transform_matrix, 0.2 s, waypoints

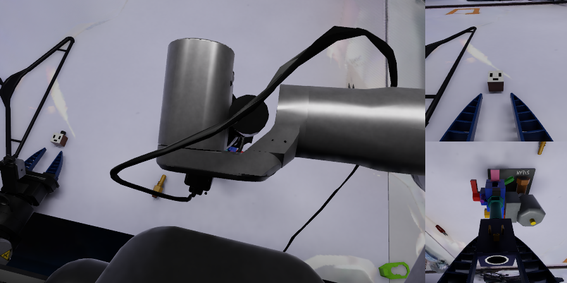R 360 17 259, 35 -4 -94, 8 100 -1, 46. L 284 470 22, 94 1 -34, 2 -100 0, 44. Camera 127 -17 776, 36 8 -93, 22 -98 0
right matrix: -0.933 0.083 0.350 0.360 0.075 0.996 -0.036 0.017 -0.352 -0.008 -0.936 0.259; gripper: 0.046
left matrix: 0.342 0.016 0.940 0.284 0.009 -1.000 0.013 0.470 0.940 0.004 -0.342 0.022; gripper: 0.044

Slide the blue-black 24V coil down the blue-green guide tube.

right matrix: -0.934 0.084 0.347 0.360 0.077 0.996 -0.035 0.017 -0.349 -0.006 -0.937 0.251; gripper: 0.001
left matrix: 0.342 0.016 0.940 0.284 0.009 -1.000 0.014 0.470 0.940 0.003 -0.342 0.022
